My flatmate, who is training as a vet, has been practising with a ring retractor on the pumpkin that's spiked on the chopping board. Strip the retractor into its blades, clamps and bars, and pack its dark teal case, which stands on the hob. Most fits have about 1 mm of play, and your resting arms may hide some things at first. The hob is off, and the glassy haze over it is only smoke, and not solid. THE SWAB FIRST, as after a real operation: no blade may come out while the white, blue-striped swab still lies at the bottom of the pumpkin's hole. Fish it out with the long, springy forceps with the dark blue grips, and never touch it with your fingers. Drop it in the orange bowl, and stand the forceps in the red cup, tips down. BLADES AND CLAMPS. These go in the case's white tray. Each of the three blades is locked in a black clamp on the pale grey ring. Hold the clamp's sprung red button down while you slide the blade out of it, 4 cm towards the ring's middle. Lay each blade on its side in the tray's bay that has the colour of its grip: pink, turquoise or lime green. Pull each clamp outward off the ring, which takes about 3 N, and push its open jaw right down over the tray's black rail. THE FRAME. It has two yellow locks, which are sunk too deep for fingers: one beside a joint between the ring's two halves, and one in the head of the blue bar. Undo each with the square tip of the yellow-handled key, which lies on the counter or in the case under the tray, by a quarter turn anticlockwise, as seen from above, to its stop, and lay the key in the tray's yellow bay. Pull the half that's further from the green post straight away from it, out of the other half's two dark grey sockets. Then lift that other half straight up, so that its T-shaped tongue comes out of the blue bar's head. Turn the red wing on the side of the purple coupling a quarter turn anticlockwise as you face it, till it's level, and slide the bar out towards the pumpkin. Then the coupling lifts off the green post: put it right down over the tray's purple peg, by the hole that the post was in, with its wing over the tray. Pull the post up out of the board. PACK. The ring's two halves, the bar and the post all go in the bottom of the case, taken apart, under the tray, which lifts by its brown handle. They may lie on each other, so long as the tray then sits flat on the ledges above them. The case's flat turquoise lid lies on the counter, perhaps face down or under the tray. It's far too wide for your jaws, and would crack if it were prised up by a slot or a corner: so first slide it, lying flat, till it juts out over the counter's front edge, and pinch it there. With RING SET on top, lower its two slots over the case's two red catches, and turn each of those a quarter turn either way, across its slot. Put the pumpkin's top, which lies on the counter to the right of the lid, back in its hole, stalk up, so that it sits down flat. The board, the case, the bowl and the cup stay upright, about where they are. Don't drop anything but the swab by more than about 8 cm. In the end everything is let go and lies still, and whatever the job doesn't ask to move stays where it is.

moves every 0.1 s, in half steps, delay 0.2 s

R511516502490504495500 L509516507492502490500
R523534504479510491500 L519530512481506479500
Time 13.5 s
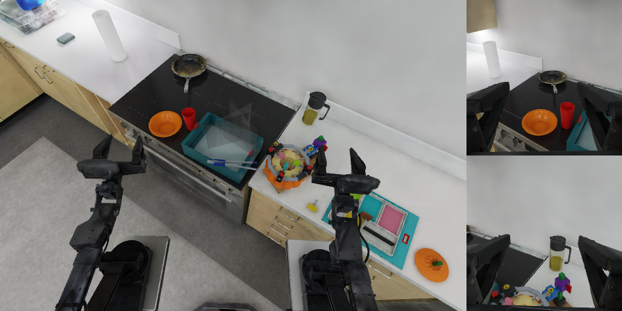C560 R578654347515495599599498485078 L425653356503494600600503498079

R533542507471512485494 L530540516475510473500
R536544510470512488494 L535536519475510473500
R537538512470510490493 L534528521476508475500
R536538510471508492500 L536528521476506475500
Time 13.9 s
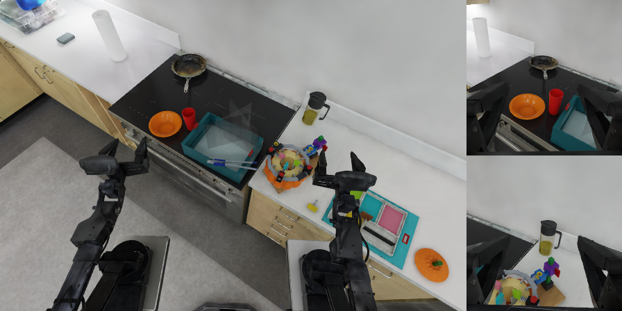C560 R581661348519507598598489482075 L427660358504505600599490496079

R538540511466508489494 L533528520475506473495
R545546513460506490495 L533526520475504473495
R547548512458504490493 L536528521472502472500
R545546513459504494495 L536530523470502471500
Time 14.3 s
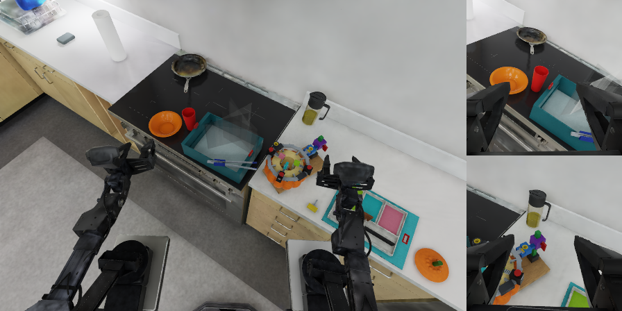C560 R586669349524523594596480480068 L431667361509519598597475496077

R543546512461500500494 L539532524469500473500
R544546513462498502500 L539532524469500473500
R548548514464498507493 L539532524469498475500
R548552514463496510495 L541532523469496475500
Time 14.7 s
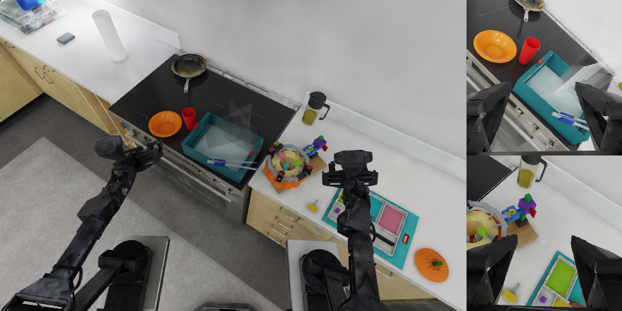C560 R594681351527549583594469488060 L436676365514539591590456505074

R548554514467492515492 L539530524470496477495
R551552515470488518494 L538528522469496480495
R535530514484494515500 L528512517480498486500
R535530514490492519494 L527512515482496486500
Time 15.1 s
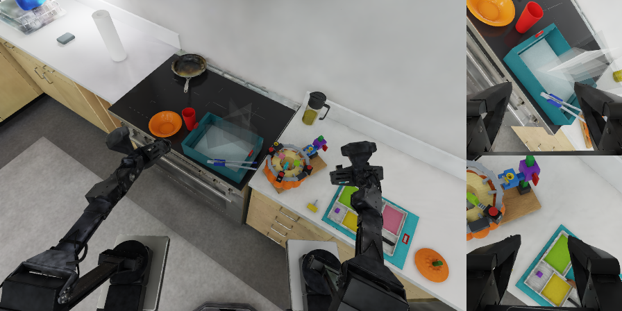C560 R602693353520570569596472501052 L441685369518556581581445520071

R537538518491486521494 L529516519478494483500
R539532513493490520500 L526510518484496485500
R542532514498490522494 L528512517482496486500
R542538516503484525495 L531514520478494483500
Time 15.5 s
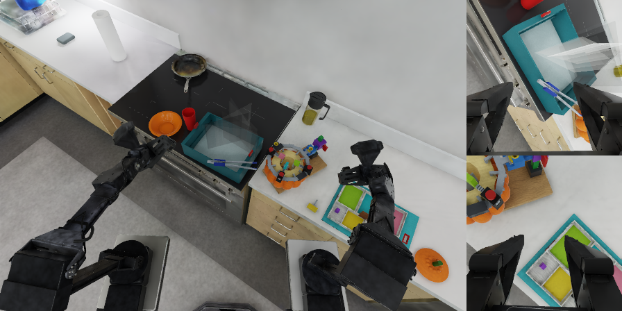C560 R608703354506579562598484511045 L445691371520566572574441533070

R537530514504488522500 L528510517482496486500
R526506512507498512500 L531514518481494484495
R509488514506500504500 L536520521476492481495
R504484511 L538526522471490479500
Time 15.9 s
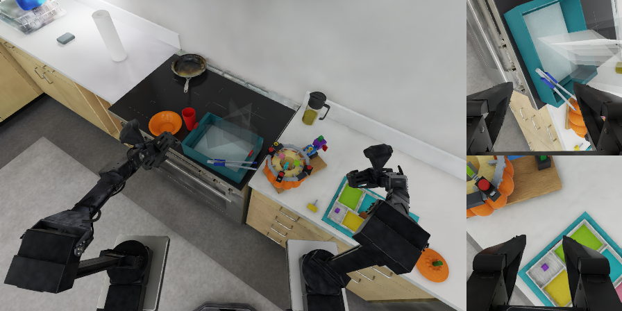C560 R614711355491580560598497518041 L448697373524574562567441545069

R504484509 L539526524468488478500
R505484509 L539528524468488478500
R505482509 L539526524470488477500
R505486507 L537526524470486477500
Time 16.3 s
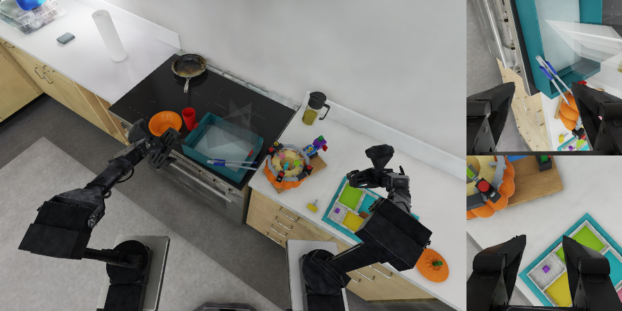C560 R615712356490579560598499518041 L452704376528582550557444560066

R501490504 L537526524468486478500
R501492502 L536526527468486478494
R501494502 L536526527468486478494
R503496501 L533524526470484477500
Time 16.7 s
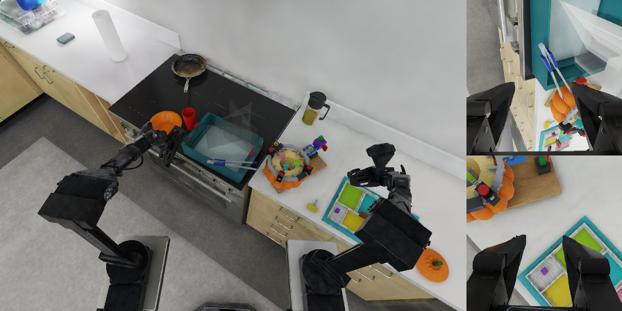C560 R615710357490578561598498518041 L459714379537587532542454578064

L534522528470484477500
L536524527470484477500
L536524527469486475500
L537524529469486475500
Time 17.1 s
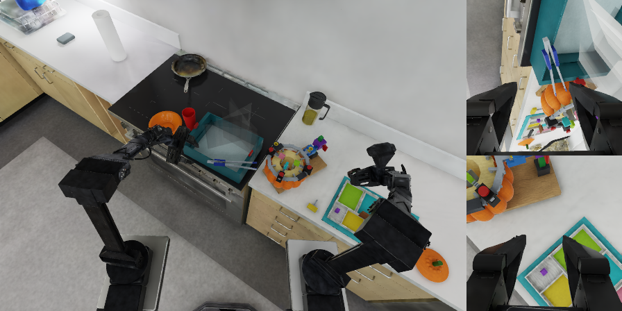C560 R615710357490578562598498519041 L464723382546587516528469591060

L537522529469486475500
L541526529469486475495
L543526529470488477495
L532510522481492484500
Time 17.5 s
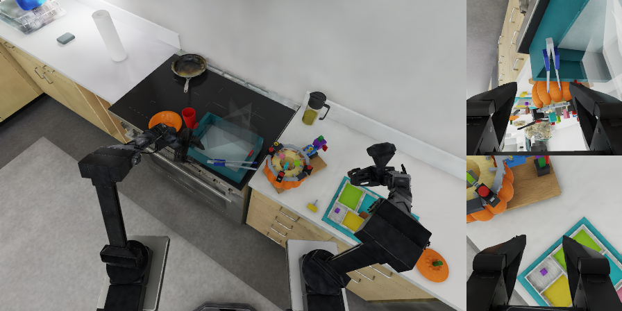C560 R615710357490578562598497519041 L470732385557582502516487598059

L529504515494496489500
L531500514502498493500
L532502511
L533498509503500497500
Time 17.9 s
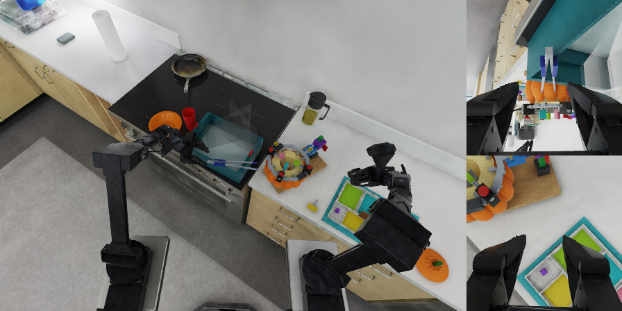C560 R615710357490578562598497519041 L475740387563577494510499600056

L533494507
L527490509
L525488510505502496500
L523486510505502496500
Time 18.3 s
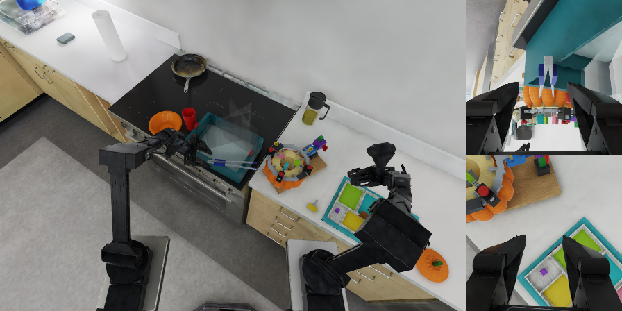C560 R615710357490578562598497519041 L478744387564577494509501600056

L523486509
L523486509505500496500
L521482509
L516478509506502498500
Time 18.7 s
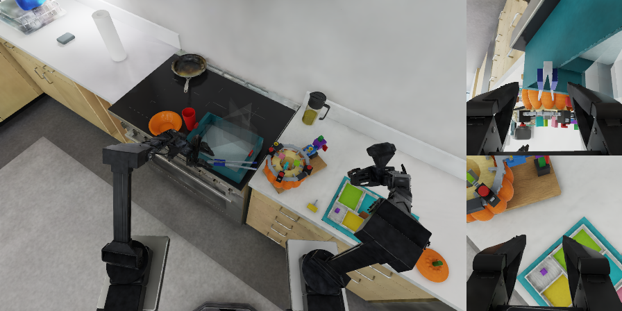C560 R615710357490578562598497519041 L480746387564576493508502600056

L512474510506504498500
L512474510506504498500
L512474508506502498500
L511474507506502498500
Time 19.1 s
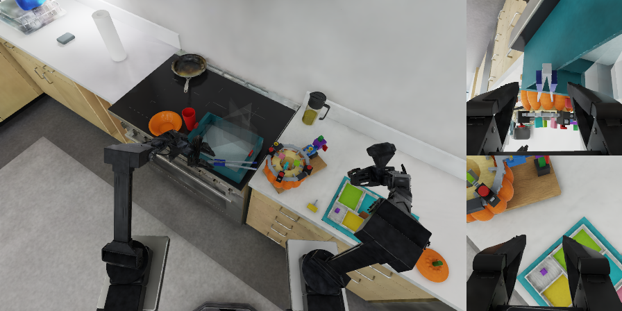C560 R615710357490578562598497519041 L481747387565576493508502600056

L511474507506502498500
L509476507
L505480509
L500488506
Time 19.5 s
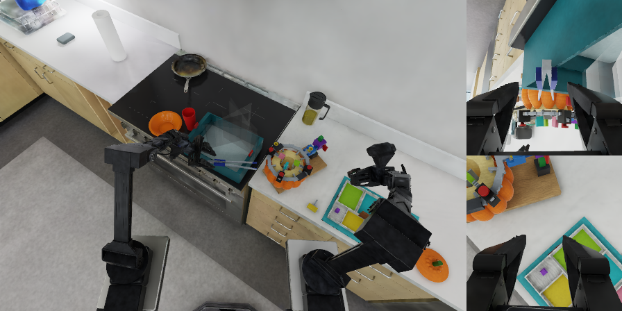C560 R615710357490578562598497519041 L482746387565576493509501600056

L501492502
hold
hold
hold
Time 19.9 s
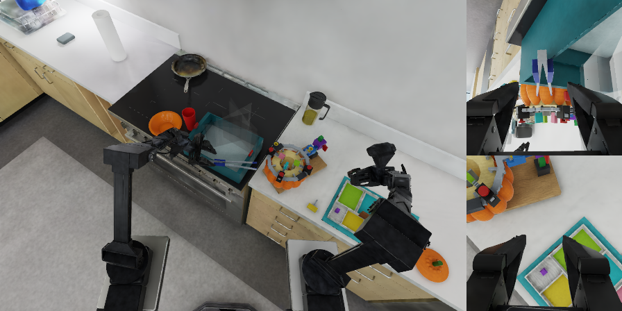C560 R615710357490578562598497519041 L482744388565576495509499600056

hold
L512514498498500501483
L522524496499500503483
L528530496499500503490
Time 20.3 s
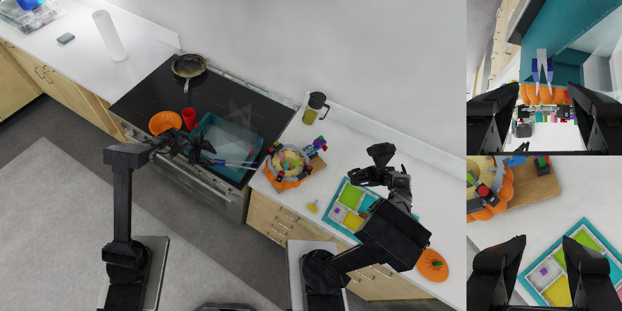C560 R615710357490578562598497519041 L482744388565576495509499600056

L525534493
L519534493
L513532495
L511530496495498504500
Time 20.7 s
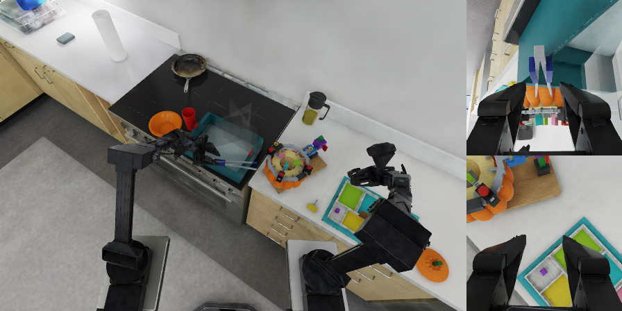C560 R615710357490578562598497519041 L487746388565576495510498599039

L511530496
L511530496
L511530494
L506524493
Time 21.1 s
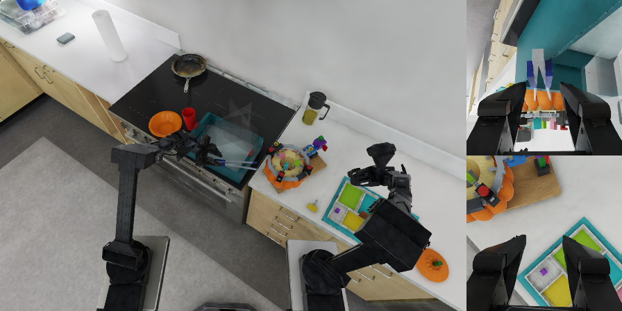C560 R615710357490578562598497519041 L489748388564577495509499600039

L502520495
L499518496
L498520494
L499518496
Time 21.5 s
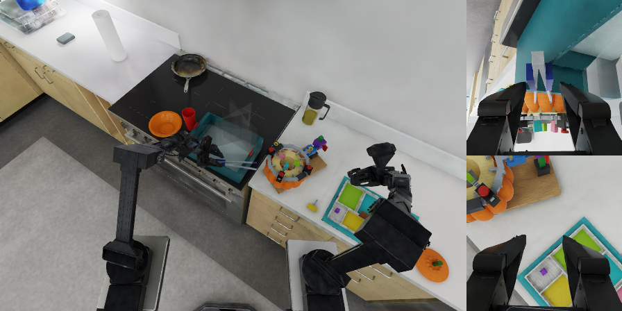C560 R615710357490578562598497519041 L490749388564577495509499600039

L498518494
L499514496
L499508498
L499504498
hold
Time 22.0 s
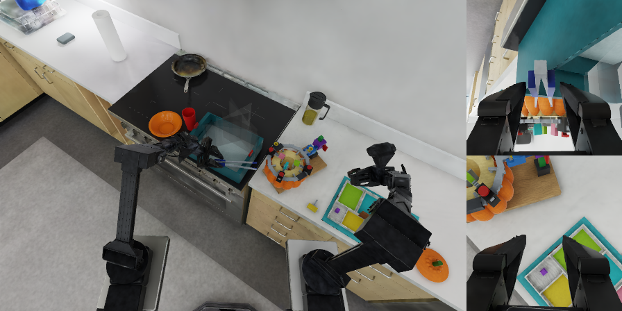C560 R615710357490578562598497519041 L490751387564577494509500600039

hold
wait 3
L500500500500500500476
L500500500500500500476
L500500500500500500486
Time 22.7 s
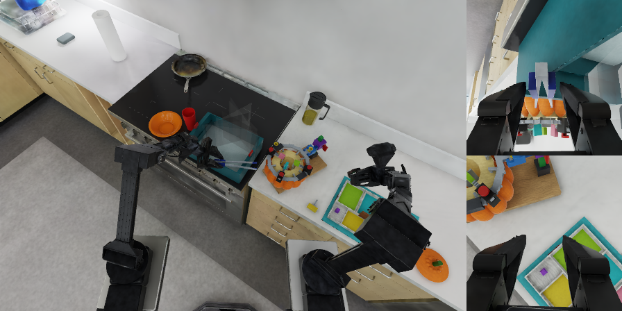C560 R615710357490578562598497519041 L490751387564577494509500600034

L500500500500502500495
hold
hold
L504484505500500500506
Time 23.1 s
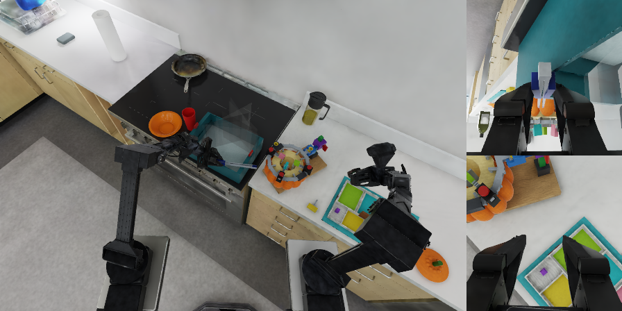C560 R615710357490578562598497519041 L490751387564577494509500600019

L506464511
L509450514
L513436518
L510448515
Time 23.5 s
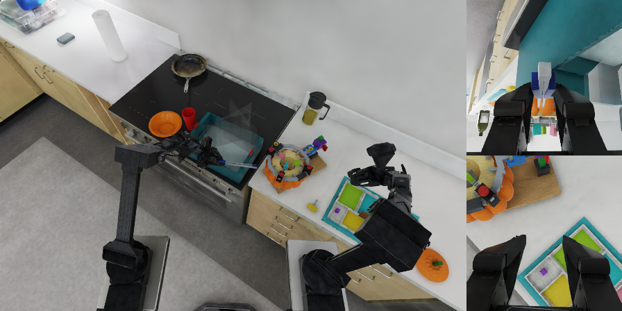C560 R615710357490578562598497519041 L490750387563577493508502600019

L507464512506502500500
L503476507
L505476507
L505478507
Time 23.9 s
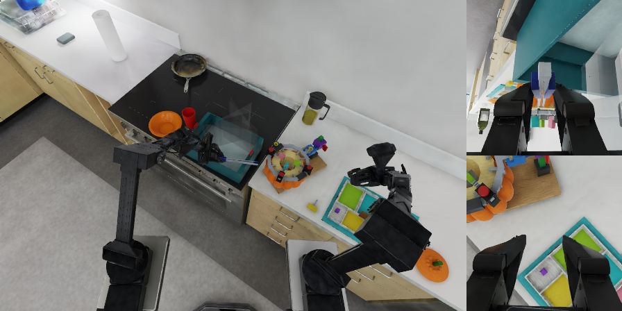C560 R615710357490578562598497519041 L491746389563577492509503600019

L505480507
L502484506
L501490504
L501494502
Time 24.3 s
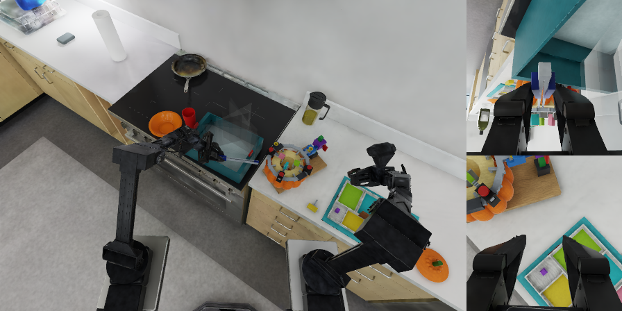C560 R615710357490578562598497519041 L491744389563577493509501600019

hold
hold
hold
hold
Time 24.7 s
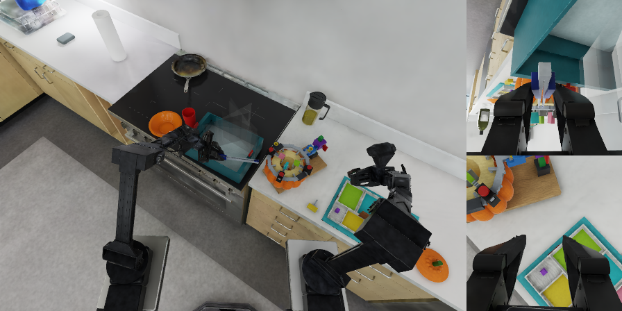C560 R615710357490578562598497519041 L492743389563577494509500600019

L502480499512510498500
L502462499523520498500
L504450499532528499500
L504454494532530501500
L507456489530530501500
L509456490530530501500
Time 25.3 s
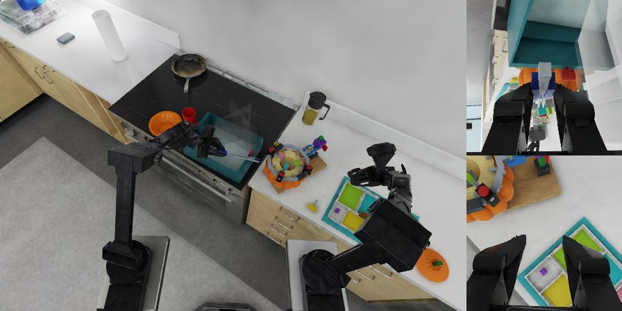C560 R615710357490578562598497519041 L492736391564577497519488597019

L511460489530530501500
L510462492530530501500
L514464491530532501500
L514464491530532501500
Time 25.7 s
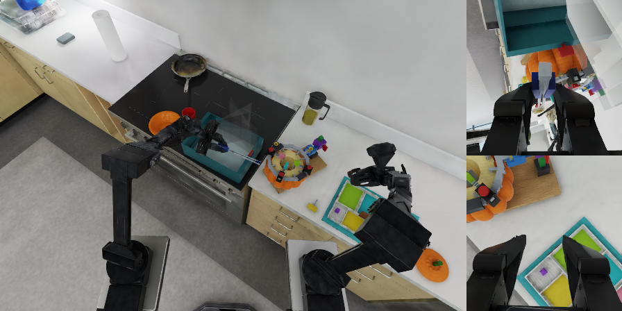C560 R615710357490578562598497519041 L495725391564577502538467586019

L516464492530532501500
L519462495533530502500
L524462495533532502500
L525460497534532500500
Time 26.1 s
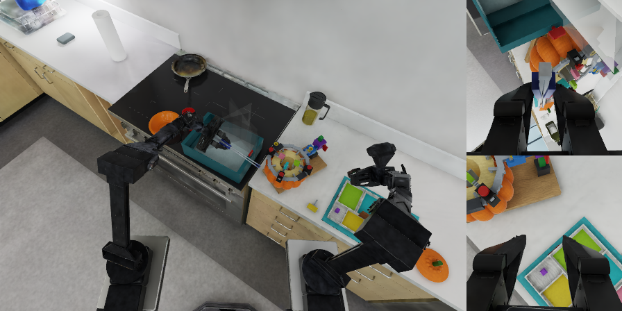C560 R615710357490578562598497519041 L498718390564577504553452570019

L527460498534532500500
L528460500535532502500
L530462499535532502500
L530462499535532502500
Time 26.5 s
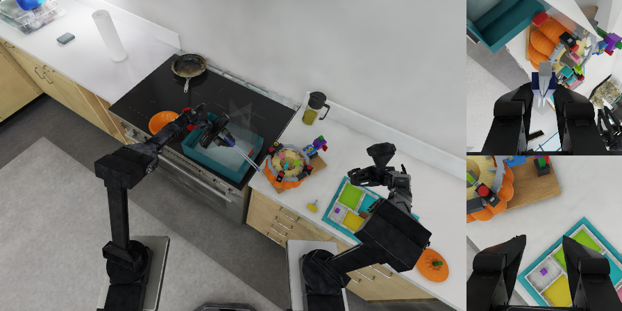C560 R615710357490578562598497519041 L503710389565576507565441547019

L532464501534532500500
L532466501534532500500
L535466502535532502500
L537464501535532502500
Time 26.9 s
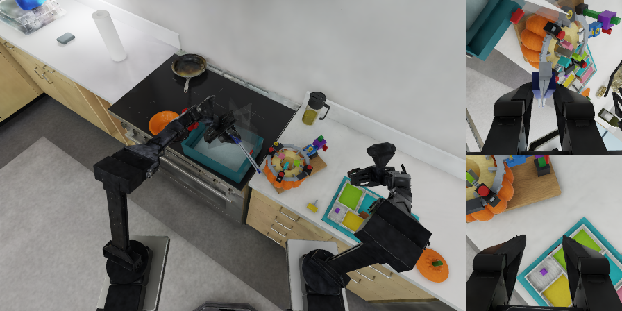C560 R615710357490578562598497519041 L509704388566575509572434521019

L538466498535532502500
L539468500536532499500
L540468500536532499500
L541470501535532502500
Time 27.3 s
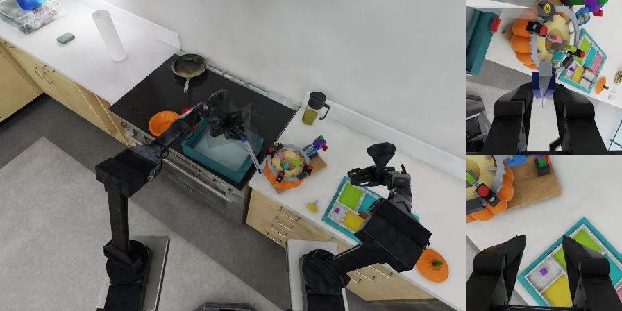C560 R615710357490578562598497519041 L515698387567574510574433494019

L543472501535532502500
L545476500535534502500
L546482497535534502500
L546488497533532502500
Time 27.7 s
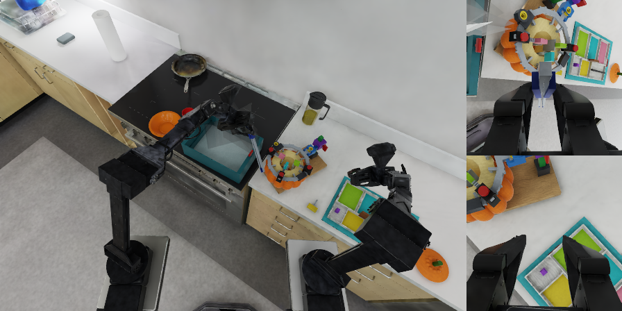C560 R615710357490578562598497519041 L523691387569572512570438466019

L547496499531532503500
L548502501531532503500
L549504500531532503500
L549508500531532503500
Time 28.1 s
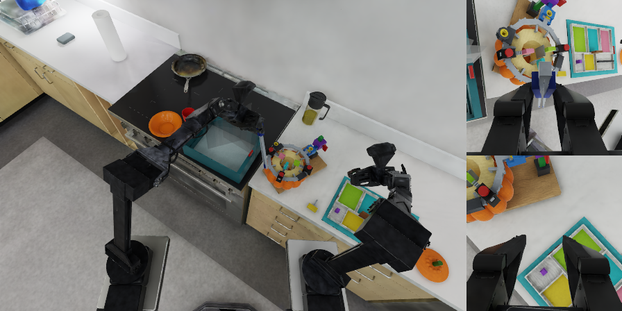C560 R615710357490578562598497519041 L531686385571569512561448440019

L553508499533532502500
L555510498533532502500
L555512498532530505500
L555514498531530503500
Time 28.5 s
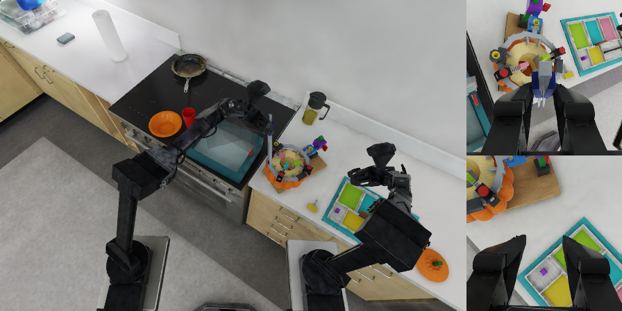C560 R615710357490578562598497519041 L538684384572568512550460423019

L555516498533532502500
L554520496533532502500
L549536499529526504500
L541550501522520502500
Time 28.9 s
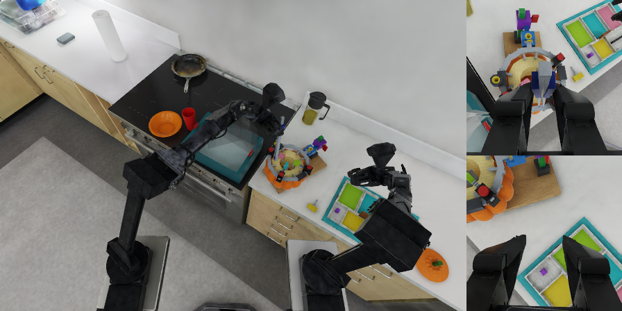C560 R615710357490578562598497519041 L548683382574567511531481407019

L531552503516516503500
L519548504509508501500
L510544505
L505546502
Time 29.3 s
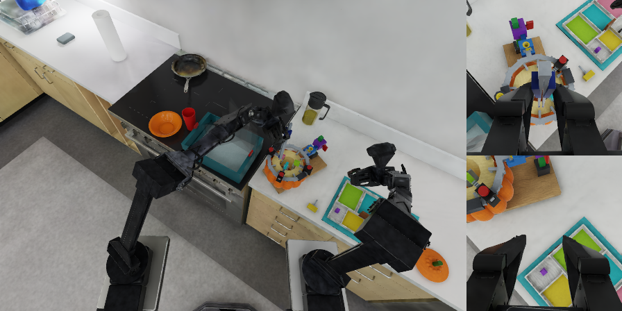C560 R615710357490578562598497519041 L554687380574566510520493402019

L503550501
L502548499
L500548500
L500548500
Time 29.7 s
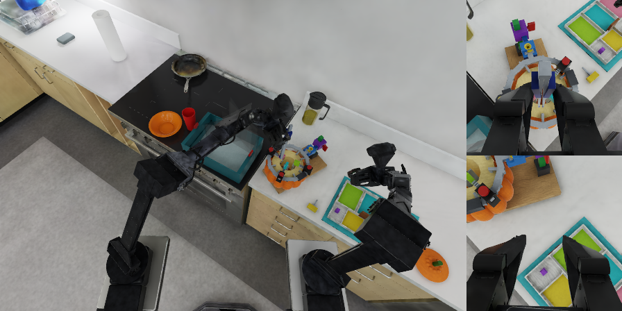C560 R615710357490578562598497519041 L555690381575565512519495402019

L500546500
L500540500
L500534500
L500532500
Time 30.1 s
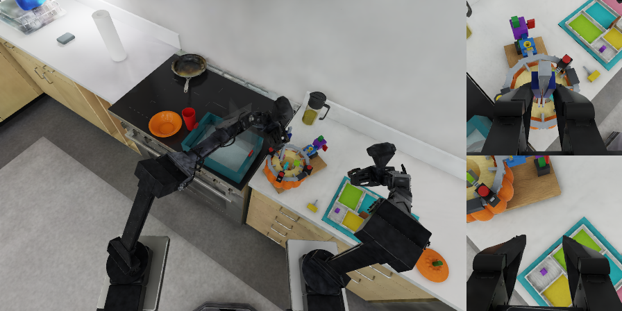C560 R615710357490578562598497519041 L555693381575565511519495402019

L500532500
L500530500
L500530500
L500522500
L500514500
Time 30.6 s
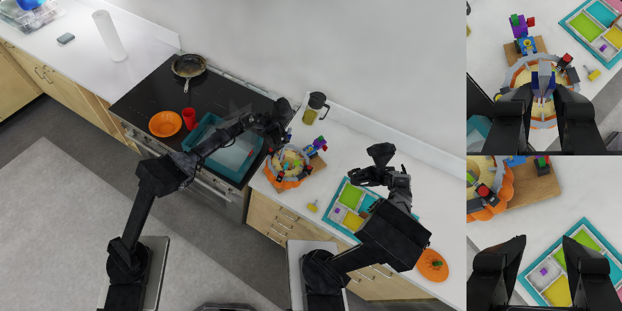C560 R615710357490578562598497519041 L555695381575565511519495402019

L500506500
hold
hold
hold
